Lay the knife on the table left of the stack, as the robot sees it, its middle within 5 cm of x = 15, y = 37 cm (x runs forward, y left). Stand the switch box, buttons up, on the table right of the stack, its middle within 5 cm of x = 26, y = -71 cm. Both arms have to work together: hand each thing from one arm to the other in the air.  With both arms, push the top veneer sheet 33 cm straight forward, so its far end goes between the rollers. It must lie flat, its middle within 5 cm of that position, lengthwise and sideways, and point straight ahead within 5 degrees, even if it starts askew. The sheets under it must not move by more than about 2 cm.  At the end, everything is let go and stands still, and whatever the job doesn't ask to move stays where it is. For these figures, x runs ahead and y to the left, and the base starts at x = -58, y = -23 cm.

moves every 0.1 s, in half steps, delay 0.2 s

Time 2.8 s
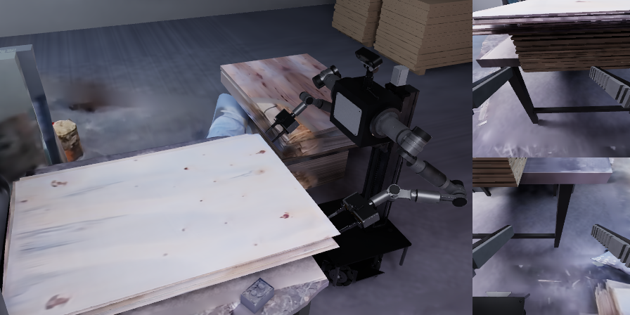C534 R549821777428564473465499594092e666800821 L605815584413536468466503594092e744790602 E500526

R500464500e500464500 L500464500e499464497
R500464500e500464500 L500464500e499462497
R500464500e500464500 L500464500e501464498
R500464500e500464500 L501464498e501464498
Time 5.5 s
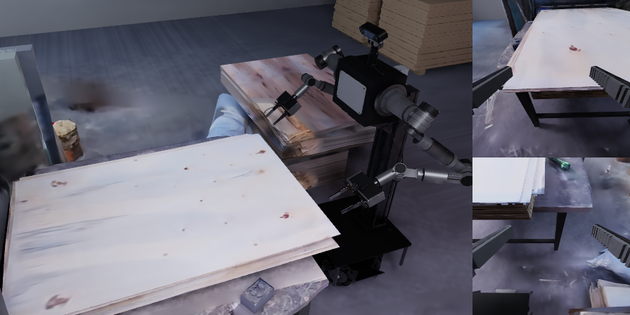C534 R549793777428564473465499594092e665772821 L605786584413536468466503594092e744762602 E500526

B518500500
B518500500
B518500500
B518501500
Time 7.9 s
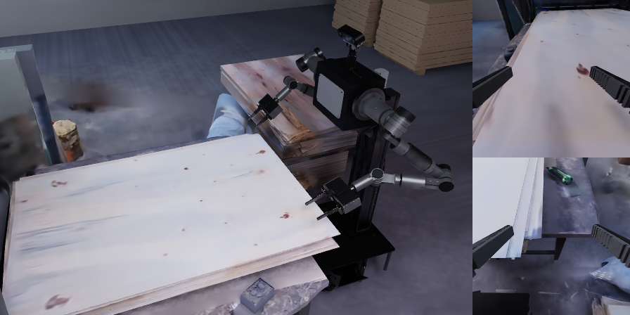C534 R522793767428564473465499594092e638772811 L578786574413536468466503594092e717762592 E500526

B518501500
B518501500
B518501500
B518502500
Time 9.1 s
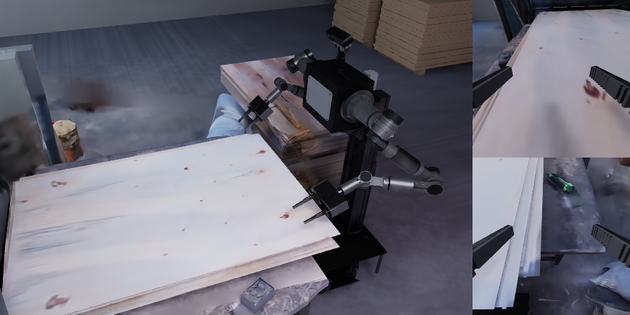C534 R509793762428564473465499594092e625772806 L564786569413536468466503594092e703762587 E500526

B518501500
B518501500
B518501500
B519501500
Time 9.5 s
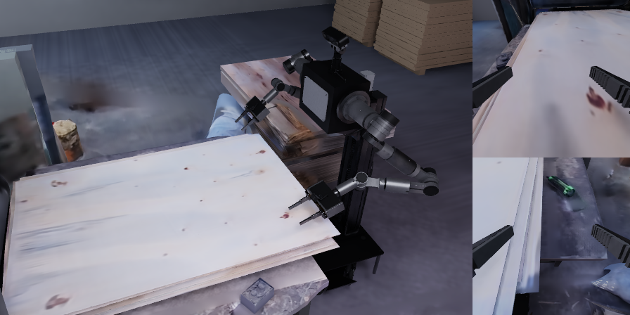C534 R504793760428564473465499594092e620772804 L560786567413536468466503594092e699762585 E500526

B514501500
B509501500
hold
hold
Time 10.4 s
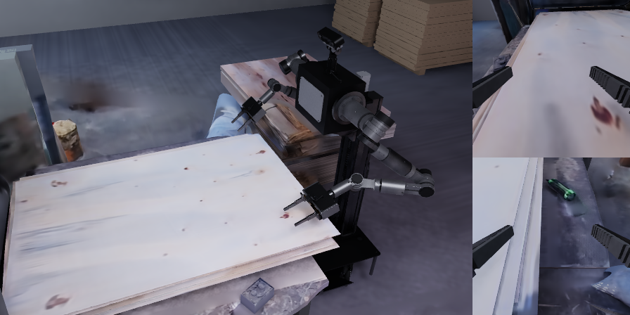C534 R499793759428564473464499593088e613773803 L555786565413536468466503594092e694762583 E500526

R430498494503478497500
R404496496506472496500
R389496495506466494500
R379490495506462494500
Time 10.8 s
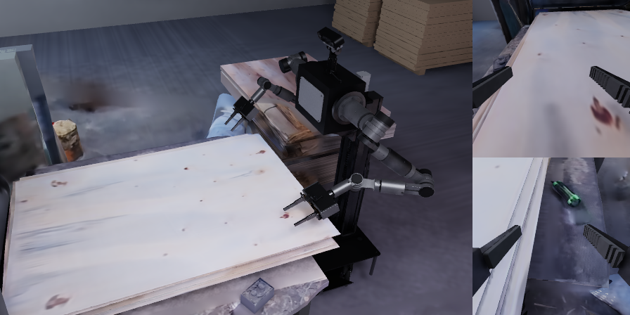C534 R487794758434567465453499588073e593778809 L555786565413536468466503594092e694762583 E500526

R376492496506462494500
R377494494506462494500
R377496492505462493500
R393506492504470495500
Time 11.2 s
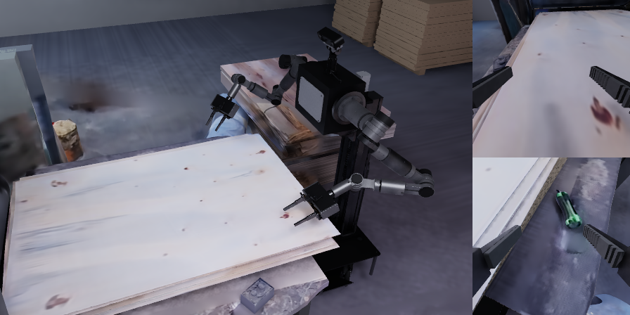C534 R466794757447571454433498574073e561777814 L555786565413536468466503594092e694762583 E500526

R410516489504476495500
R433538485501482496500
R449550482501488498500
R471566479501494498500
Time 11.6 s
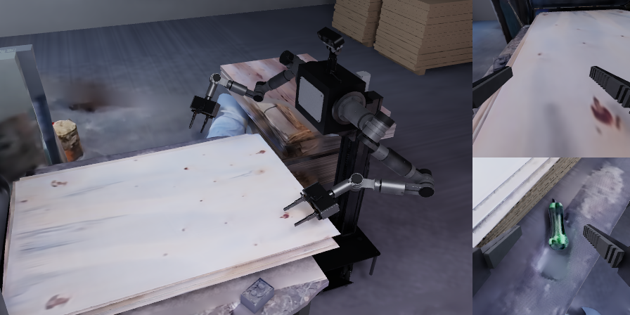C534 R442797754464575445416499554073e533768808 L555786565413536468466503594092e694762583 E500526

R482572479
R490566481
R493556485
R495538490
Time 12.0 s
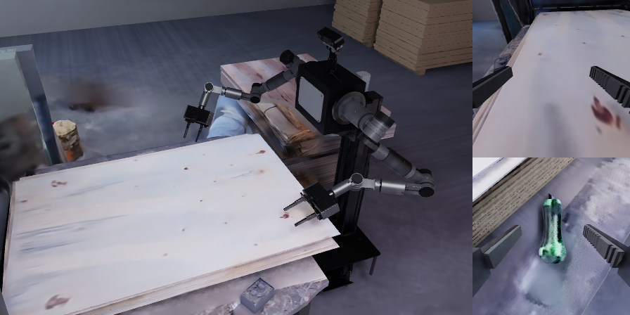C534 R435809751467576444414500551073e529768802 L555786565413536468466503594092e694762583 E500526

R498524493
R499510497
hold
hold
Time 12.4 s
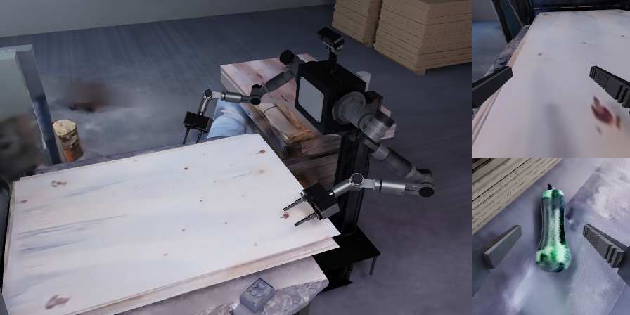C534 R434818748467576444414500551073e529769799 L555786565413536468466503594092e694762583 E500526

hold
R497510497
R496518494
R492532487
R489544483
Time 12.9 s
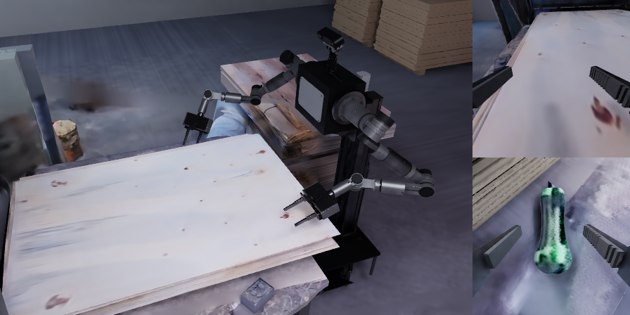C534 R434820748467576444414500551073e529769798 L555786565413536468466503594092e694762583 E500526

R492536487
R493522491
R495510496
hold
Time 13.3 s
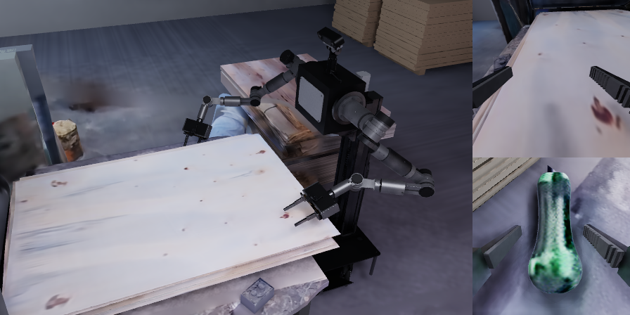C534 R433828746467576444414500551073e528769796 L555786565413536468466503594092e694762583 E500526

hold
hold
R500500500500500500460 L500500500500500500485
R501500498500500500460 L500500500500500500485
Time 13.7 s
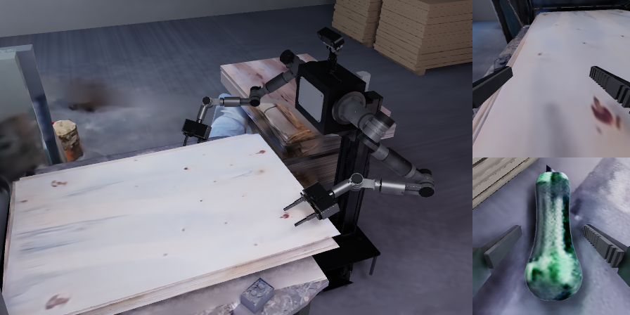C534 R432828745467576444414500551073e528769795 L555786565413536468466503594092e694762583 E500526

R500500500500500500460 L500498500500500500492
R500498500500500500460
R500498500500500500461
R500500500500500500461
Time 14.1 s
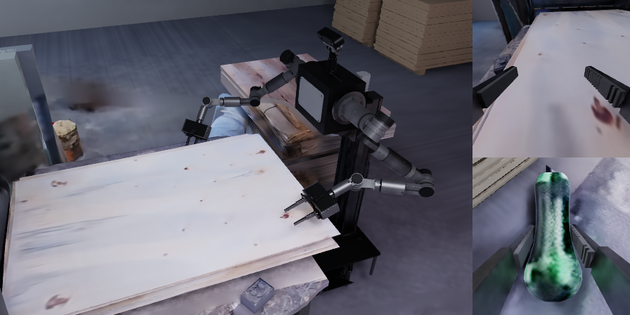C534 R432828745467576444414500551040e528769795 L555786565413536467466503594080e694762583 E500526

R500500500500500500461
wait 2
L497500503
L496500505500504500500
R499494504 L490498516499512496500
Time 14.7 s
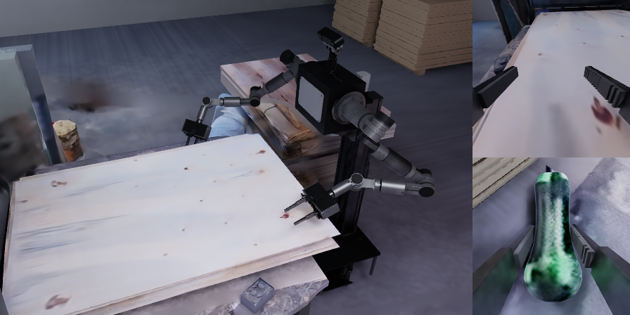C534 R432828745467576444414500551040e528769795 L555786565413536467466502594079e694762582 E500526

R499488508 L482498526498518493500
R498464512 L473498541494526492500
R497446514 L467496552493534489500
R499416515 L462496559496538488500e428462368
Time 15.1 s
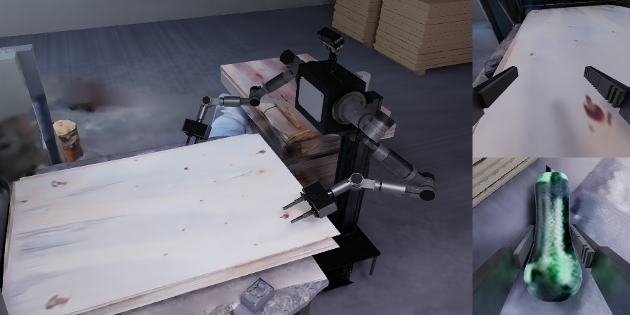C534 R432827746468577444414500550040e527769796 L553787569411539476476505597079e690760573 E500526

R503396514 L459496562495540485500
R509386503 L459494562493542485500
R518386492500496500490 L459494560494542487500
R532408469500490500490 L459494560494542487500e388430411
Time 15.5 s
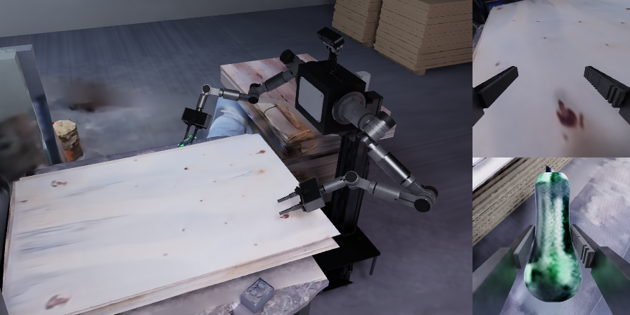C534 R433812748468576444414500550040e526767799 L546786580412546496500509600079e678754551 E500526

R543428450499486502490 L458492559494542487500
R561456424499478502490 L456490557494542487500
R572476407500474500490 L456490557494540487500
R580486395500472500490 L454486558493540489500
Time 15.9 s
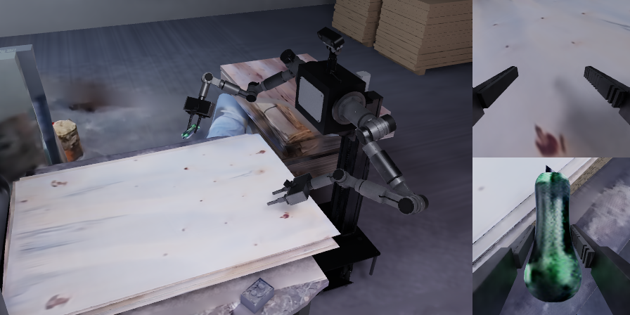C534 R441791741472576442410500543040e523764798 L537786596422557524536511593079e651739530 E500526

R581490391500470500490 L453484560495540490500
R581492391500470500490 L454484562496540488500e392478504
R581492391500472500490 L455484560496540488500e393496519
R581490391500470500490 L459488566497540486500
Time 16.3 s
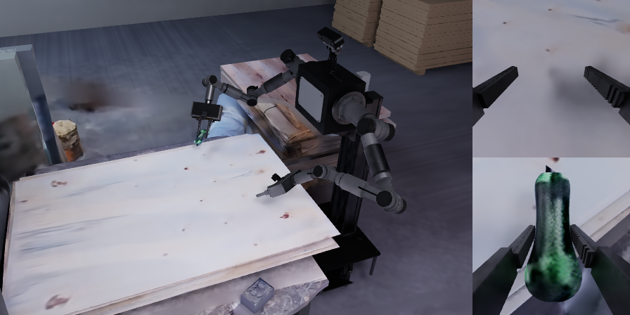C534 R457788719484577438403500524040e523767789 L529786608438566543564510576079e628730526 E500526

R581490391500470500490 L459490566497540486500
R581490391500470500490 L461488562497538486500
R583492392500470500490 L464488559497536486500e400522560
R583490392498470499490 L472490547497530490500e425540560
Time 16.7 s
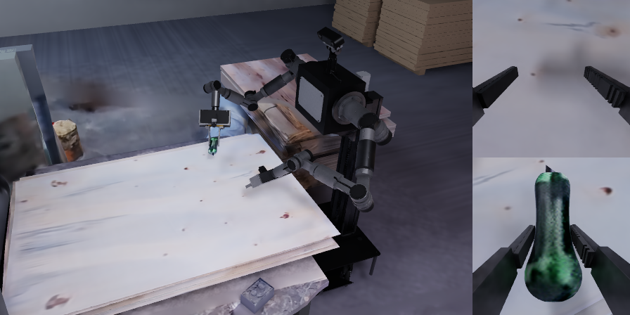C534 R474787696498577436400500503040e523768776 L520786620460573555584505554079e606728532 E500526

R583490392498470499490 L483494543501522492500
R579490392499472502490 L489498524499512496500
R576490393499474502490 L494496511499506497500e484528526
R567492401500480500490 L499498504e496540524
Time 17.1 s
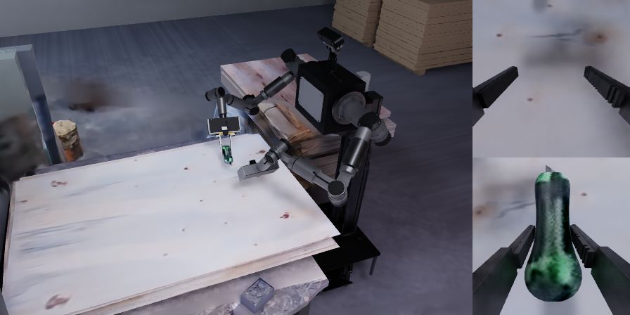C534 R492785674512576437402500481040e524766762 L515785629477577560593500536079e591733542 E500526

R559494406500484500490 L501502504
R545494414500490500490
R535496419 Le502524511
R526496433 Le503530516
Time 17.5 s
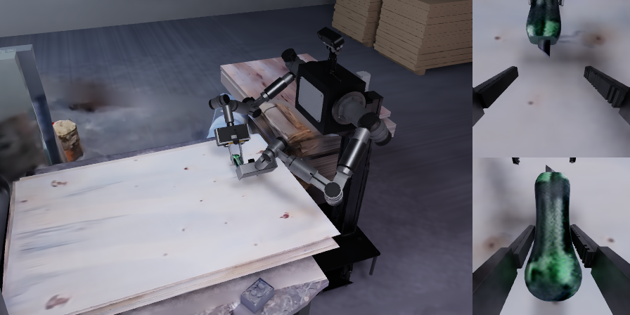C534 R505784654520577439405500468040e526762747 L515784630479577560594499534079e589737546 E500526

R522496444
R516498461
R509498474
R504498489e512498485 Le502522511
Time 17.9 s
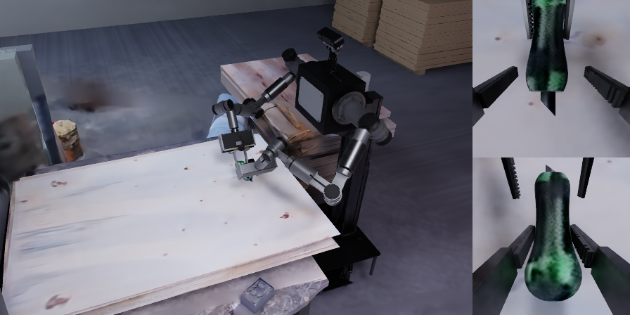C534 R510784640521577439406500467040e528758738 L514784631479577560594499534079e589740547 E500526

R501498496e512502491 Le503520510
hold
hold
hold
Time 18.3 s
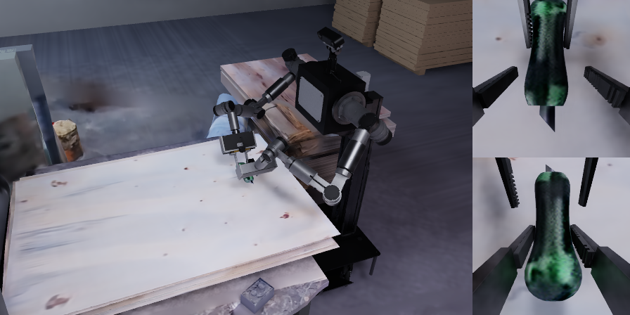C534 R511784638521577440406500467040e529757736 L514784630479577560594499535079e589742548 E500526

hold
hold
hold
L495500502502500501460
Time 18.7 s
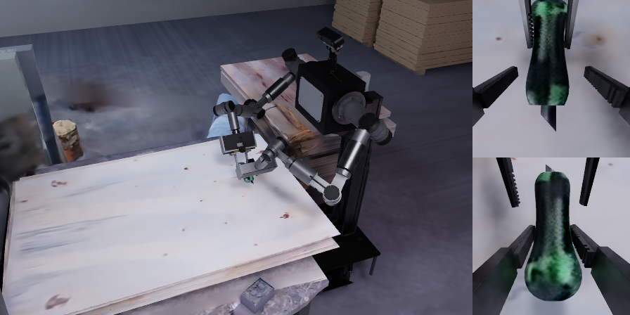C534 R511784638521577440406500467040e529757736 L514784630479577560594499535079e589742549 E500526

L490498505502502501460
L492498504500502500460
L497498503500500500460
L500500500500500500460
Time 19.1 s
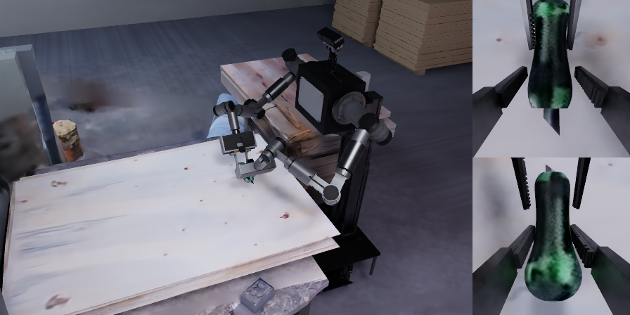C534 R511784638521577440406500467040e529757736 L513784631479577560594499534050e589742549 E500526

L500500500500500500461
L500498500500500500461
R500500500500500500540 L500498500500500500461
R500500500500500500540
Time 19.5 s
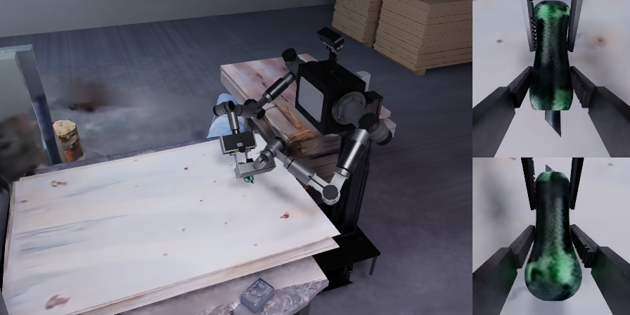C534 R511784638521577440406500467040e529757736 L513784631479577560594499534040e588742550 E500526

R500500500500500500540
R500500500500500500535
R500500500500500500522
R500498500500500500509
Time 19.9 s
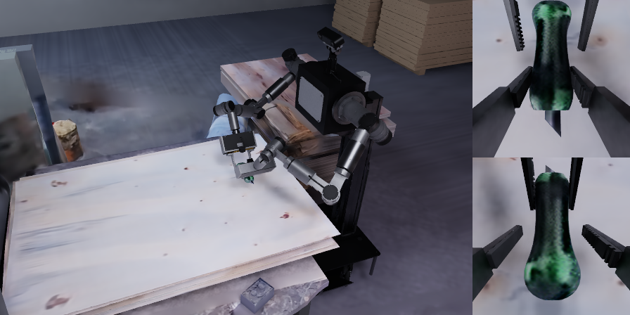C534 R511784638521577440406500467077e529757736 L513784631479577560594499533040e588742550 E500526

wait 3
L501500496
L503500492
L509500474
L516500455
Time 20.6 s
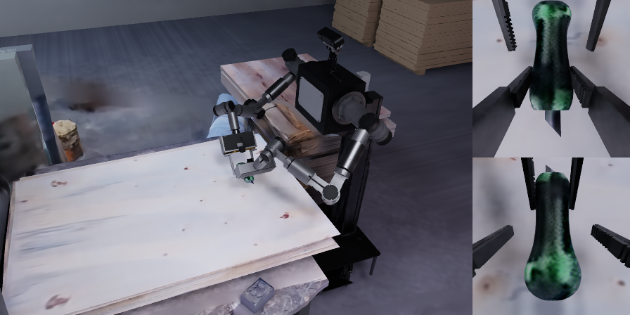C534 R511784638521577440406500467092e529757736 L513784631479577560594499533040e589742549 E500526

L526500427500496500490
L535502406500492500490
R500496500 L545506391501484498490e588504449
R501494503e512502491 L552506385501478498490e605502450
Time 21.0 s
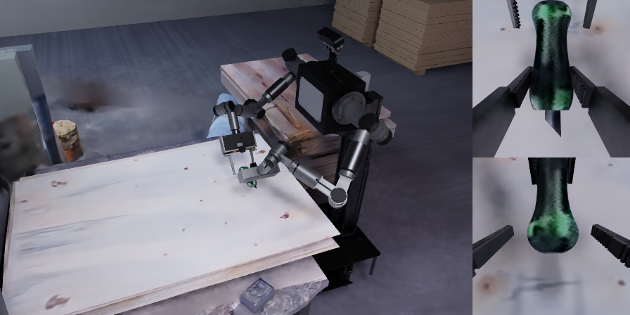C534 R511784638521577440406500467092e530757735 L517784619478577560594500535040e597741543 E500526

R501492503e512502491 L555510382498470499490
R503490503 L557510382498464499490
R501488503 L561512382501460498490
R501488503498498499500 L561512382501460498490
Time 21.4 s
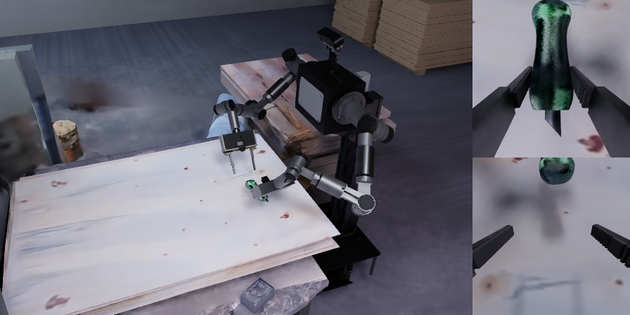C534 R511782638521577439406499467092e531757734 L527785595467577555586500552040e619739532 E500526

R501490503 L563516382499460497490e629432478
R501494503 L562514384499460497490e619418489
R501496503 L562516391499462497490
L542514436499478497490
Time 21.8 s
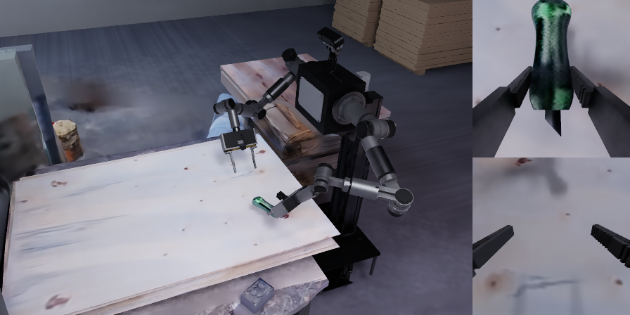C534 R512781639522576439406500466092e531757734 L539786570451576543566500575040e646729526 E500526

Re510500491 L545514433501476496490
Re512500490 L557512401501466498490
L564516385501460498490
L562512384502458501490
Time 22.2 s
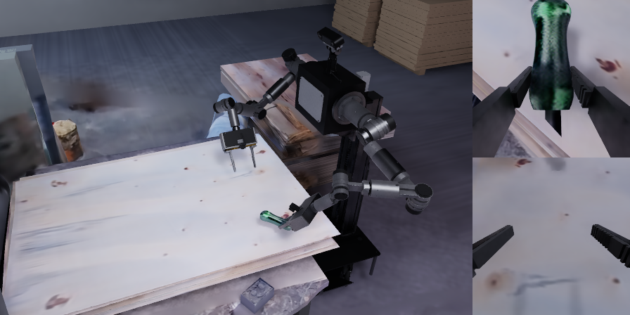C534 R511780639522576439406500466092e531757734 L548787552444577531549500587040e662728530 E500526

L560510385502460501490
L557516393501462498490
L553520398501464498490
L541538421500472500490e516534533
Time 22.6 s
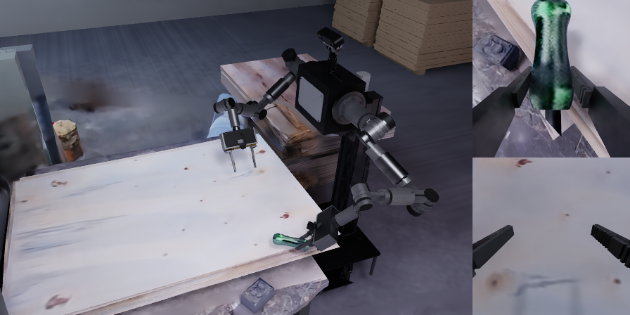C534 R512780639522576439406500466092e532757733 L561790528437577514522499598040e674742542 E500526

L532554439500478500490e510536531
L518574468500486500490
L507590486500492500490
Re510498491 L502596501
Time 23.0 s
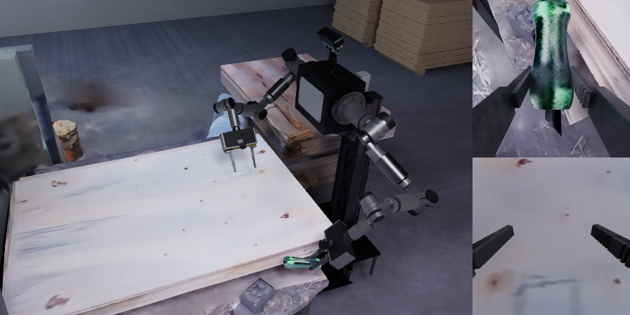C534 R512780639522576439406500466092e532757733 L569799512436577502502500600040e678748548 E500526

Re510498489 L499594504
L498580506
L498566506
L497542501
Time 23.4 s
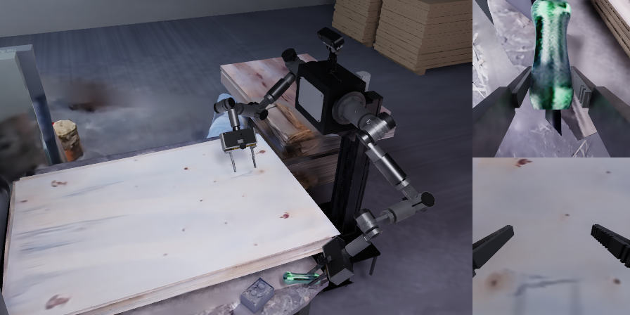C534 R512780639522576439406500466092e533757732 L570817511436577500500499600040e678753552 E500526

L497526501
L498514499
L500508500
hold
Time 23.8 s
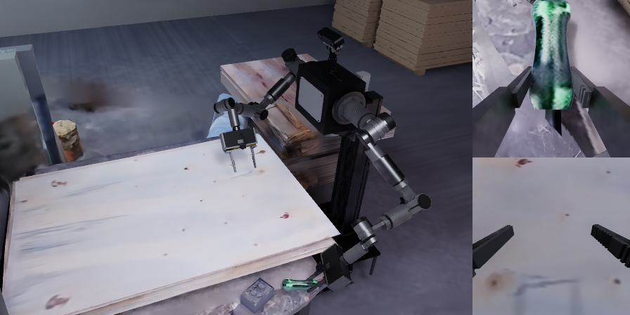C534 R512780639522576439406500466092e533757732 L570827512436577500500499600040e676756553 E500526

hold
hold
hold
L500500500500500500540
L500500500500500500540
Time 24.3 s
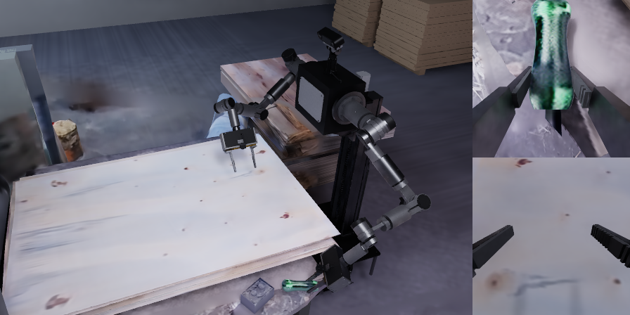C534 R512780639522576439406500466092e533757732 L570828512436577500500499600040e676757553 E500526

L500500500500500500540
L500500500500500500535
L500500500500500500522
L500500500500500500509
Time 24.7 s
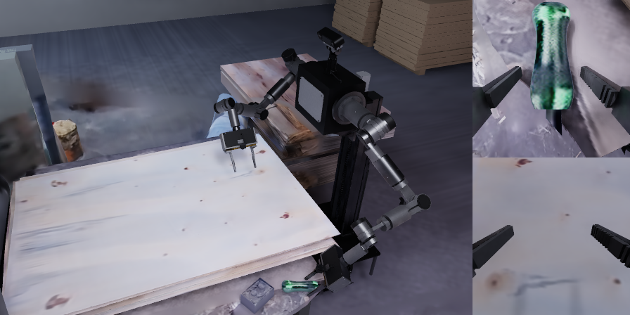C534 R512780639522576439406500466092e533757732 L569828512436577500500499600076e676757553 E500526

hold
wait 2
L500494500
L500490500
L498472495
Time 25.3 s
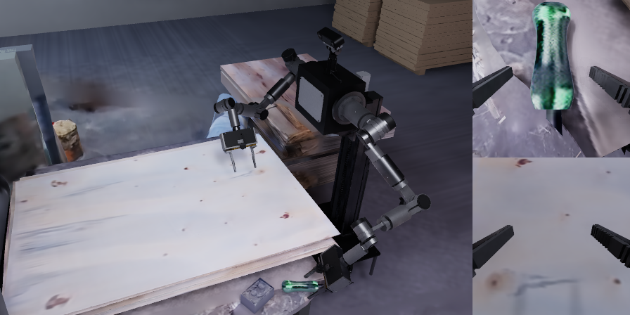C534 R512780639522576439406500466092e533757732 L569828512436577500500499600091e676757553 E500526

L496454492
L476444485
L458440481
L425450473
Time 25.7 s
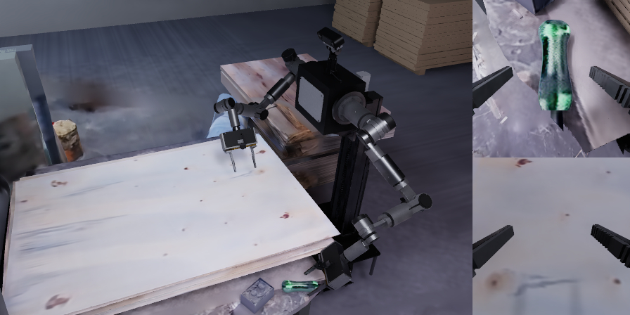C534 R512780639522576439406500466092e533757732 L568821511436577500499499600091e675754551 E500526

L402468471
L397478467
L399486468
L425490477
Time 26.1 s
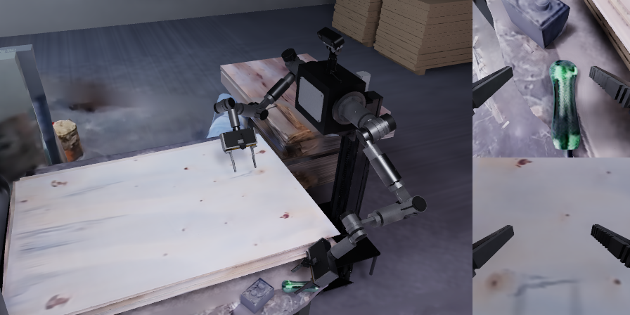C534 R512780639522576439406500466092e533757732 L553814506436577501499499600091e664750541 E500526

L450488486
L476492491
L492496497
hold
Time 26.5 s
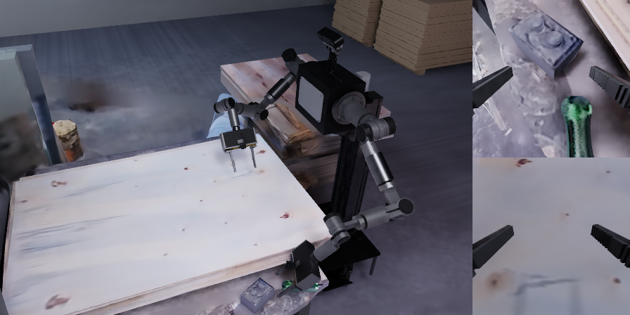C534 R512780639522576439406500466092e533757732 L539812501436577500500500600091e651747535 E500526

hold
L496510501
L491518501
L480534503
L473548503
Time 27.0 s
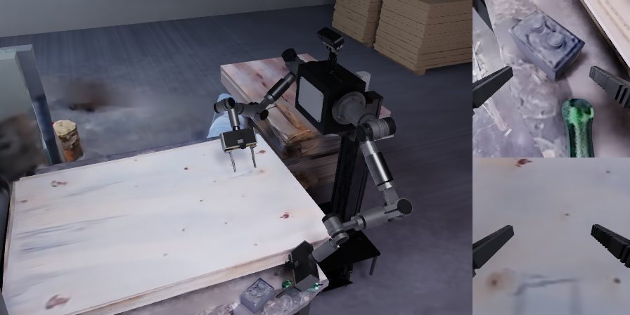C534 R512780639522576439406500466092e533757732 L538813501436577500499499600091e649748536 E500526

L470548500499502502500
L469542497
L470524489
L473510480
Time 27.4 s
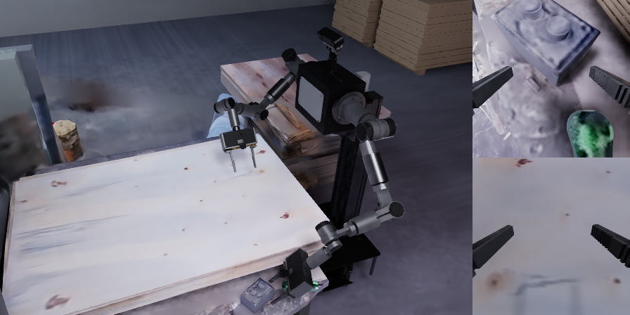C534 R512780639522576439406500466092e533757732 L533823501436577500500500600091e643752537 E500526

L472500471
L470496466
L468496465
L468494465
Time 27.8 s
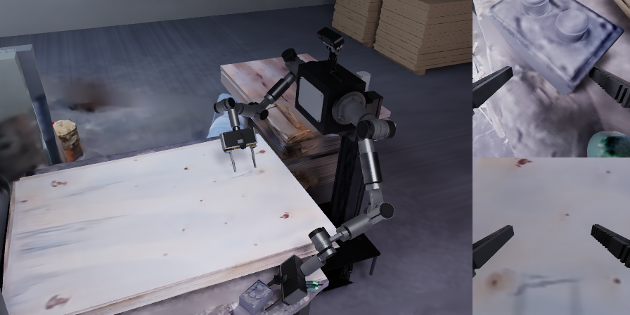C534 R512780639522576439406500466092e533757732 L528826496436577500500500600092e634752537 E500526

L470494466
L471494468
L479480482
L489466494
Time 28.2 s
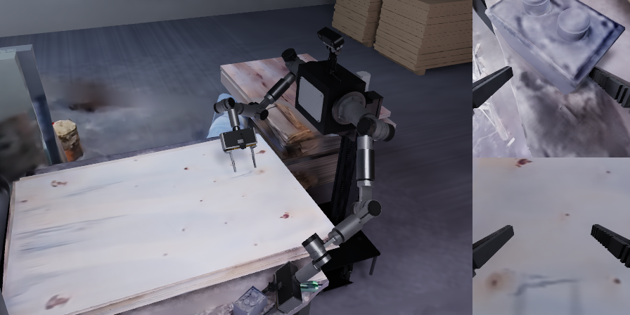C534 R512780639522576439406500466092e533757732 L523826488436577500500500600092e623749537 E500526

L502452505501494498500
L509440512501490496500
L509456510503478492500
L502474505504464489500
